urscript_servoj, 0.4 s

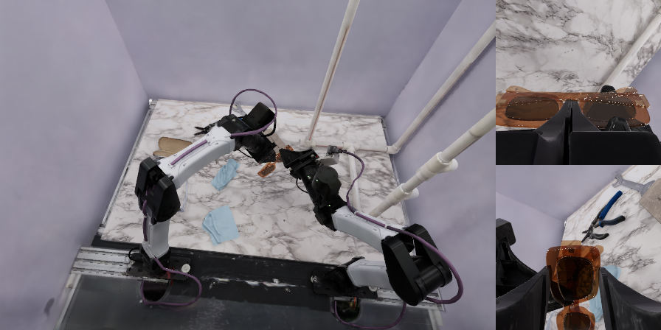R joints 31 75 29 45 10 56, 353 -89 220, 93 36 -3, 18 -52 -83, 46. L joints -41 110 106 -54 1 -82, 342 -40 208, 40 -36 -85, 53 -66 53, 0. Camera -158 10 923, 54 3 -84, 9 -100 2
servoj([0.5423, 1.3131, 0.5140, 0.7782, 0.1749, 0.9824]) # right
rq_move(125) # right
servoj([-0.7142, 1.9167, 1.8527, -0.9388, 0.0190, -1.4318]) # left
rq_move(255) # left

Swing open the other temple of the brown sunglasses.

servoj([0.5372, 1.3113, 0.5104, 0.7602, 0.1659, 0.9775]) # right
rq_move(255) # right
servoj([-0.7184, 1.9223, 1.8385, -0.9264, 0.0164, -1.4268]) # left
